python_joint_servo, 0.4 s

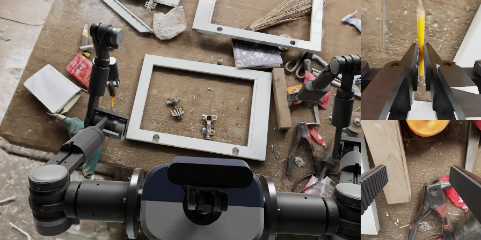R joints -58 63 89 -104 34 136 11, 450 -417 83, -4 0 -100, -1 -100 0, 75. L joints -129 -97 102 -86 -8 140 -21, 466 369 79, -27 1 -96, 3 -100 -2, 6. Camera -41 46 1296, 31 2 -95, 6 -100 0
right.servo_j([-1.012, 1.106, 1.553, -1.811, 0.586, 2.366, 0.197])
right.gripper.move(0.075)
left.servo_j([-2.245, -1.698, 1.781, -1.503, -0.143, 2.443, -0.367])
left.gripper.move(0.006)

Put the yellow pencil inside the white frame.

left.servo_j([-2.304, -1.723, 1.921, -1.383, -0.289, 2.277, -0.659])
left.gripper.move(0.000)
